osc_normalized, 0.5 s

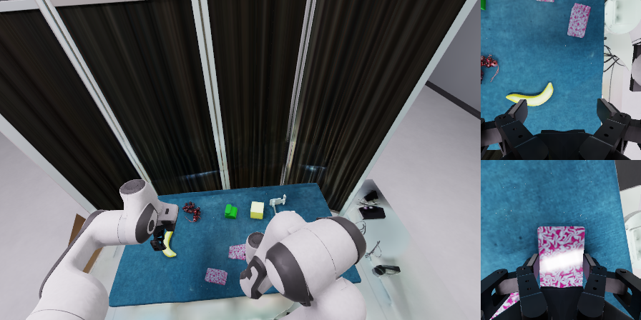R 271 -112 18, -3 1 -100, -97 26 3, 52. L 330 246 312, -1 -1 -100, -100 2 1, 85. Camera -46 -65 1108, 70 -1 -71, -4 -100 -4

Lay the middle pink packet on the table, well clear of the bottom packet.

[-0.003, 0.000, 0.002, 0.000, 0.000, 0.000, -1.00, 0.000, 0.000, 0.000, 0.000, 0.000, 0.000, -1.00]
